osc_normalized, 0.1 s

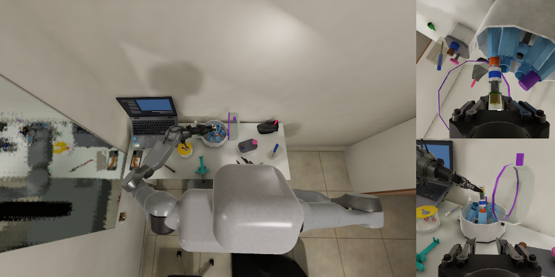R 312 -132 192, 75 50 -42, 56 -83 0, 38. L 533 34 180, 31 -88 -35, 79 44 -42, 24. Camera 29 41 1296, 36 2 -93, 2 -100 -2

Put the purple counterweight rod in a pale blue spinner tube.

[0.000, 0.000, 0.000, 0.000, 0.000, 0.000, 0.15, -0.004, -0.001, -0.006, 0.000, 0.000, 0.000, 1.00]
